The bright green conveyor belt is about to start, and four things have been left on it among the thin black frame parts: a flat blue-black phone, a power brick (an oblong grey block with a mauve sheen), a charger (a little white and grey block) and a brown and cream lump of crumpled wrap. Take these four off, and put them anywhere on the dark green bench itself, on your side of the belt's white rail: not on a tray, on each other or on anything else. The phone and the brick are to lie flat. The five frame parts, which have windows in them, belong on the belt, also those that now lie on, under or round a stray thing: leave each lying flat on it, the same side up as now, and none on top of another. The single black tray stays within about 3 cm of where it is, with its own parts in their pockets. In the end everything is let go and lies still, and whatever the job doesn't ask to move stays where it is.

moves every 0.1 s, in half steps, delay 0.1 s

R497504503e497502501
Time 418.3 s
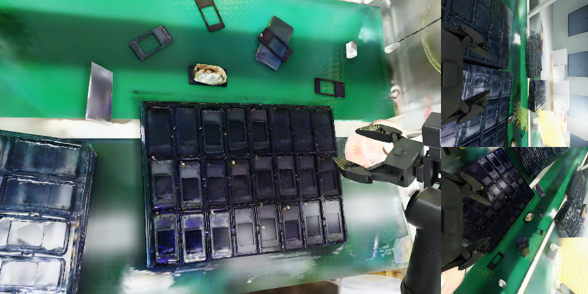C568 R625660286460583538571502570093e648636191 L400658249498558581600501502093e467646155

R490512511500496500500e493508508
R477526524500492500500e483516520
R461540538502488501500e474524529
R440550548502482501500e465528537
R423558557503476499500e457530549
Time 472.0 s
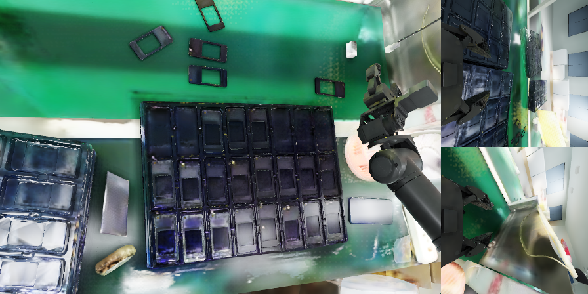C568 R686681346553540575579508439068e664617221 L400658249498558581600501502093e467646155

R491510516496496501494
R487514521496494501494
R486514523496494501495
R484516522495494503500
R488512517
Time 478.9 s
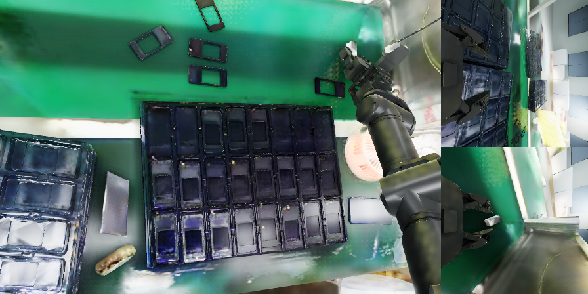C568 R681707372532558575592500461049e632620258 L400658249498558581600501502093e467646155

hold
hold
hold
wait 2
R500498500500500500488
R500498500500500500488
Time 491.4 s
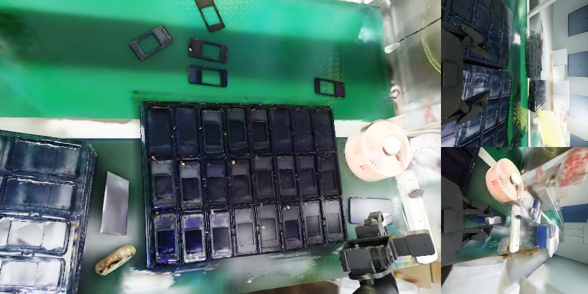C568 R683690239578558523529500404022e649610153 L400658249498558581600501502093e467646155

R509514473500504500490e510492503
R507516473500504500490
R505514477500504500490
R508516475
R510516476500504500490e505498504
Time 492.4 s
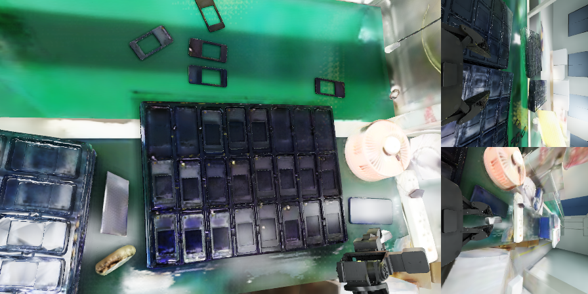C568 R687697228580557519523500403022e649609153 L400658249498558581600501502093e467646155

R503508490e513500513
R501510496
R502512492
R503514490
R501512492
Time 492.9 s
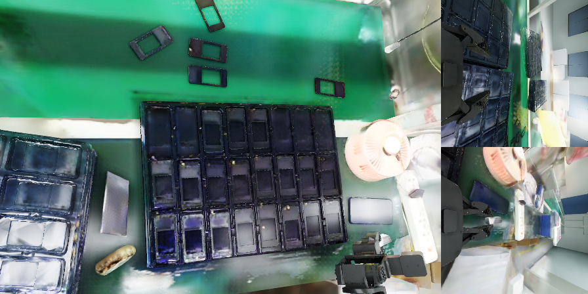C568 R688700225580557517521500402022e650609154 L400658249498558581600501502093e467646155

R500512494500502500490
R502510494e509504511
R501508496e511502512
R501508496
R501508496500502500490
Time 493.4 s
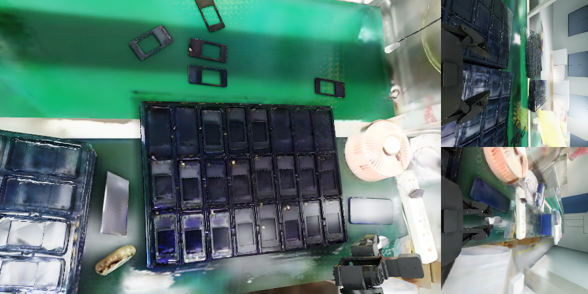C568 R689702224580557516520499402022e651610155 L400658249498558581600501502093e467646155

R500506500
R500508500
R501508498
R498508499
R497508501e508502509
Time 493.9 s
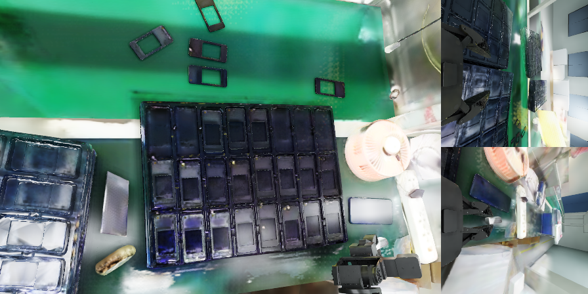C568 R689703224580557516520499402022e650611155 L400658249498558581600501502093e467646155

R499508502e509502511
R499508502
R500506500
R500506500
R499506502
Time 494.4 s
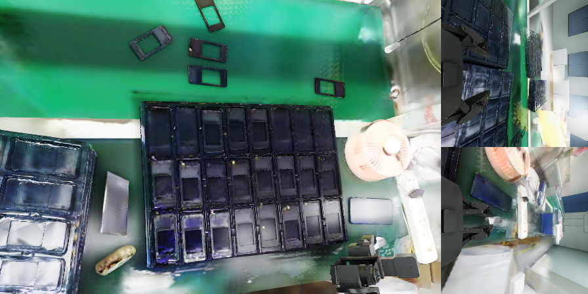C568 R689704224580557516520499402022e651612156 L400658249498558581600501502093e467646155

R497508501
R497508501
R500506500
hold
hold
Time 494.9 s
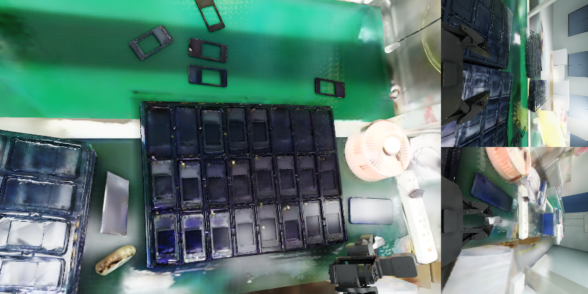C568 R689705224580557516520499402022e651613157 L400658249498558581600501502093e467646155

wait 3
R498504499
R500504500500500500514
R500502500500500500512
R500500500500500500522
R499500502500500500516
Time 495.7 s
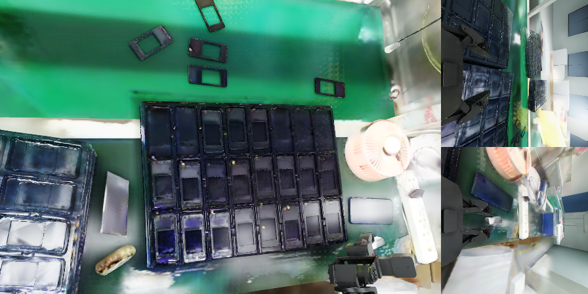C568 R689706224581557516519500402034e651613157 L400658249498558581600501502093e467646155

R497494501500500500516
R498488499500500500509
R496478499500500500511
R496472499500500500508
R496472501500498500505
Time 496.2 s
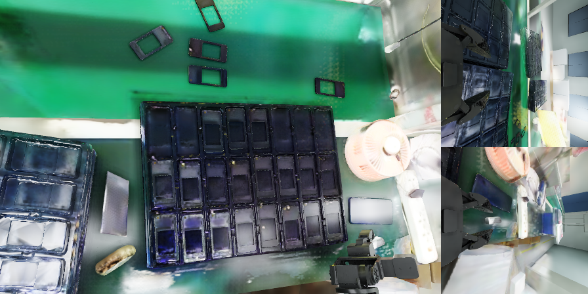C568 R688703224580557516519500402052e651611156 L400658249498558581600501502093e467646155

R498472499500498500521
R498470499498500499519
R496468499498500499515
R496468501500500500506
R497470497500500500520
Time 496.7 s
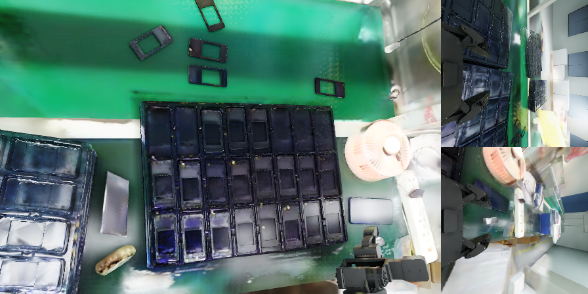C568 R687696223580558516519500402073e653607155 L400658249498558581600501502093e467646155

R498468499500500500519
R498468499500500500515e495480484
R497476501501498498506e491488482
R498478499
R498476499
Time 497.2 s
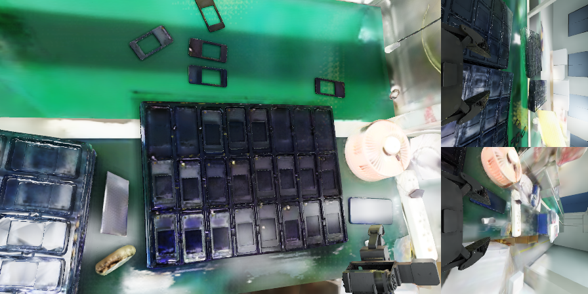C568 R686690223580557516520500402092e653602152 L400658249498558581600501502093e467646155

R500482500
R502492501
hold
hold
hold
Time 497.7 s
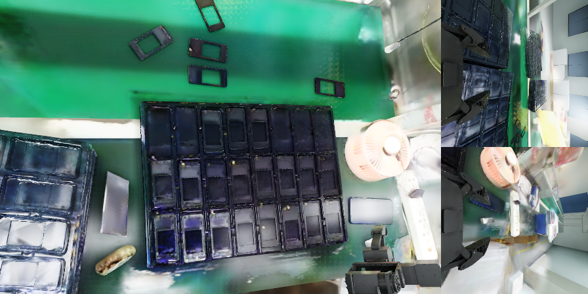C568 R686688223580557516520500402092e653600152 L400658249498558581600501502093e467646155

hold
hold
hold
hold
hold
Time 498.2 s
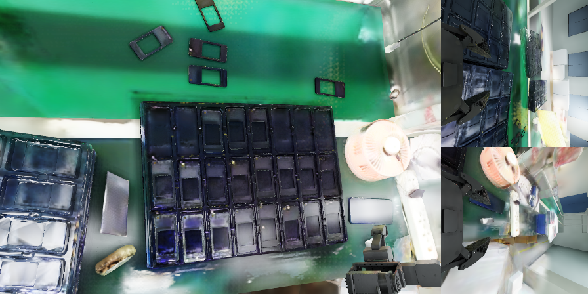C568 R686687223580557516520500402092e654600152 L400658249498558581600501502093e467646155

hold
hold
hold
hold
hold
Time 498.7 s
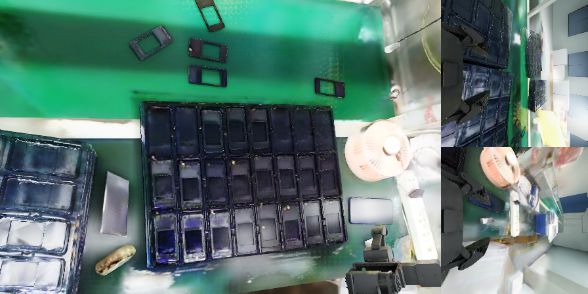C568 R686687223580557516520500402092e654600152 L400658249498558581600501502093e467646155

done
